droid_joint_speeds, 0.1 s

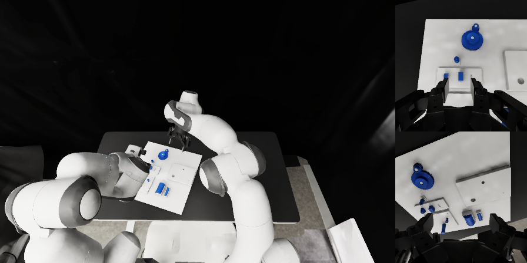R joints 16 39 5 -80 21 102 6, 589 57 171, -37 29 -88, -62 -78 1, 85. L joints 54 12 -61 -149 -57 184 28, 512 241 122, 45 -15 -88, -33 -94 -1, 34. Camera -62 -61 1132, 62 0 -79, -3 -100 -2

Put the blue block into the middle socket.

[0.00, 0.00, 0.00, 0.00, 0.00, 0.00, 0.00, 0.00, 0.29, -0.69, -0.29, -0.02, -0.54, -0.59, 0.24, 0.12]
